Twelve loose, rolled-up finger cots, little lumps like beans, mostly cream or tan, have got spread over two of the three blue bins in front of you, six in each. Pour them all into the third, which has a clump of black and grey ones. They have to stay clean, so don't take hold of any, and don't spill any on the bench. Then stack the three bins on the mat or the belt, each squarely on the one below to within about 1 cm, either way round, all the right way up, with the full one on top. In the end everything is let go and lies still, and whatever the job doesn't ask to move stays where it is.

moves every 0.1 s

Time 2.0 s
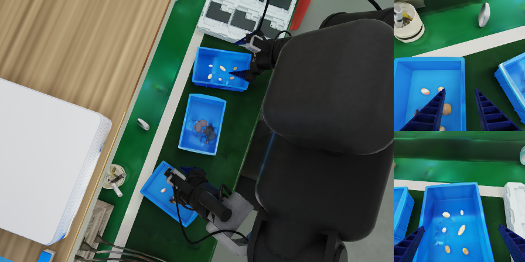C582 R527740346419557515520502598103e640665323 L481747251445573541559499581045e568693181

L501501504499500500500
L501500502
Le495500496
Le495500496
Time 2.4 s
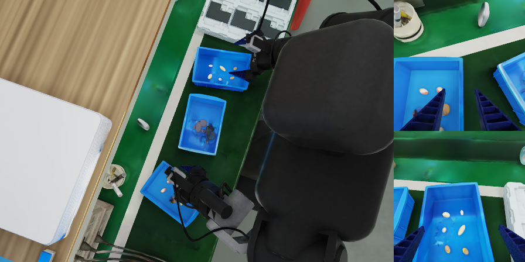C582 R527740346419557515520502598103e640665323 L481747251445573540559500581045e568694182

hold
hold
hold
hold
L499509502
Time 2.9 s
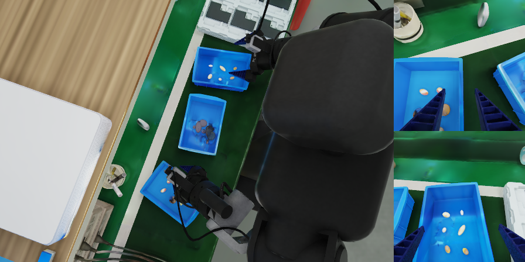C582 R527740346419557515520502598103e640665323 L481748252445573541559500581045e567694182

L497517504
L497523503
L496524503
L498519502500500499480
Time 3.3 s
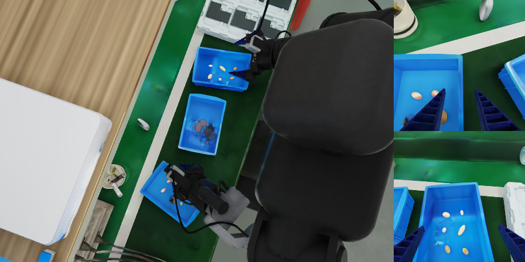C582 R527740346419557515520502598103e640665323 L479756253445573541559500581040e566695183

L499513501500500500480
L499506501500500500465
L500503500500500500474e495500496
L500500501500500500489e495500496
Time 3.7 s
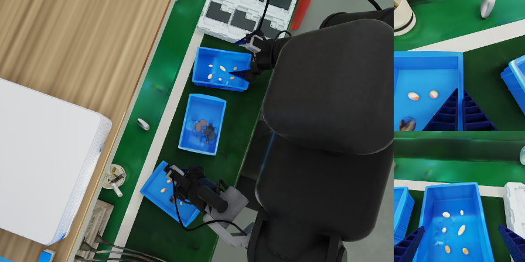C582 R527740346419557515520502598103e640665323 L479758253445573541559500581007e565696183

L500501500499500500494
L500500500500500500494
L500500500500500500494
L502488502502501500494
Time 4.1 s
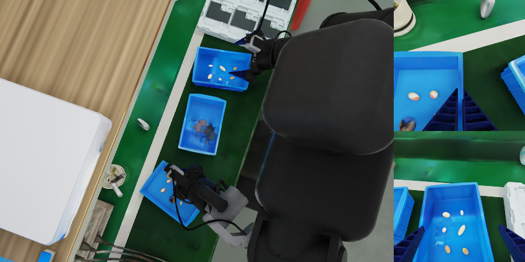C582 R527740346419557515520502598103e640665323 L479757254445573541559499581007e564695182

L504476504503503499494
L508467509508506498494
L511464513513509497494
L513468513513510495494
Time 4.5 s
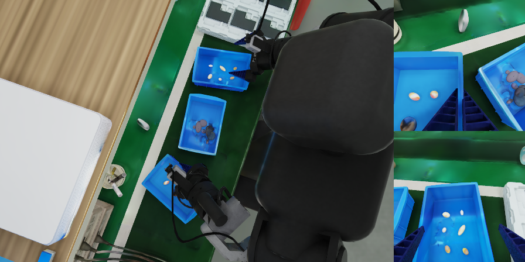C582 R527740346419557515520502598103e640665323 L484745258455569557567484573007e559691172

L512472513512509493494
L510473516512508491494
L508474516510507489494
L506474519508505487494
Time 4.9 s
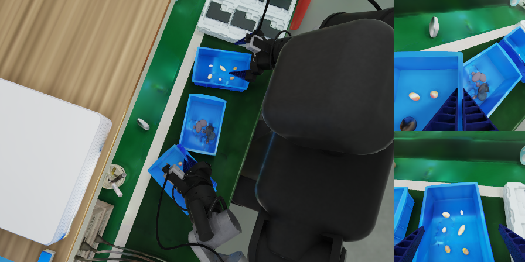C582 R527740346419557515520502598103e640665323 L490735265473564572569460561007e547686163

L505473521506504486494
L502483513503502493494
L497494503
hold
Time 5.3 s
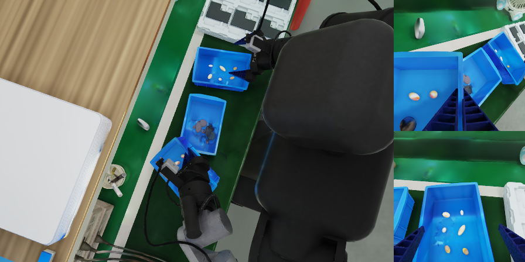C582 R527740346419557515520502598103e640665323 L491729270481563575566452557007e539687164

hold
hold
L500491508504498496494
L500483516507495492494
L501481519510495490494
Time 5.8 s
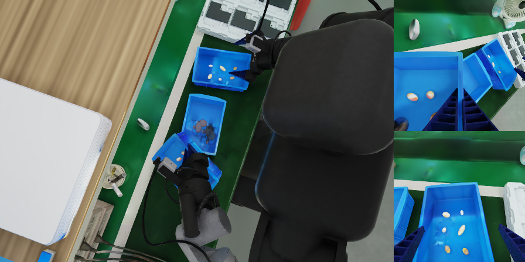C582 R527740346419557515520502598103e640665323 L492725274483559579559442556007e539689166

L506481519512496488494
L506484515512496486494
L507485514513497486494
L505488512512498487494
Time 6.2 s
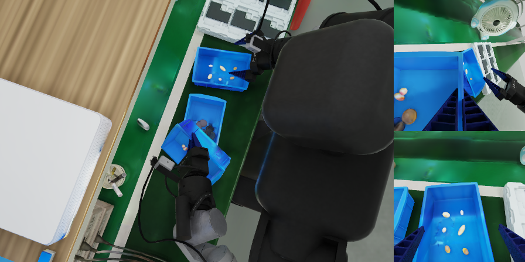C582 R527740346419557515520502598103e640665323 L495718281491546588543422545007e539691168

L505491510512499486494
L504492509512500485494
L502493509511501486494
L500495509511501486494
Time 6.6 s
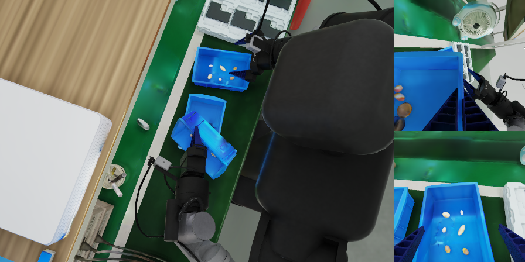C582 R527740346419557515520502598103e640665323 L497714285500531595524408530007e539693170

L500496509510502485494
L500498509510503484494
L499498509510504484494
L498501509509504484494
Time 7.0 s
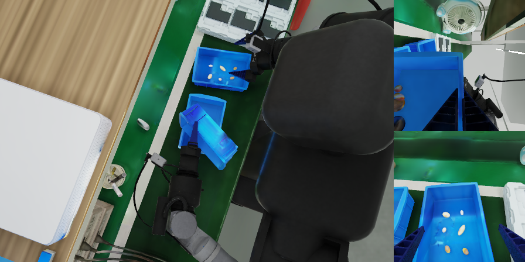C582 R527740346419557515520502598103e640665323 L498712289510514598502401514007e536697177

L496502509509504484494
L496504510508505484494
L496505510507505484494
L496505510507506483494
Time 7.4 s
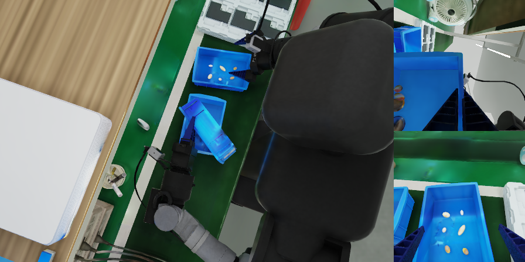C582 R527740346419557515520502598103e640665323 L496713292519499598479402503007e530702186

L496507510506506483494
L494508511505506483494
L495509511504507483494
L495510511503507482494
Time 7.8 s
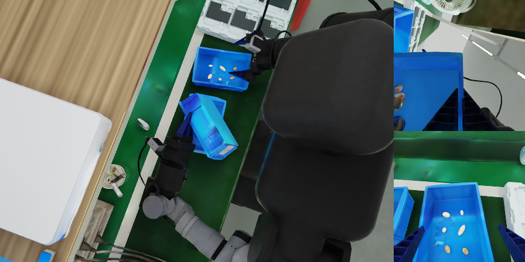C582 R527740346419557515520502598103e640665323 L494716297527485595455411499007e522704196

L495511510502507482494
L495511509501506482494
L495510508500506481494
L494506506499505481494
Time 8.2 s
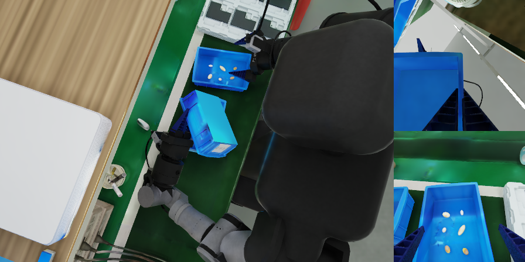C582 R527740346419557515520502598103e640665323 L492720300530476592432427503007e515704207

L491502505498503481494
L486490505500499481494
L481478505502496482494e502500493
L489485502502497490494e501500491
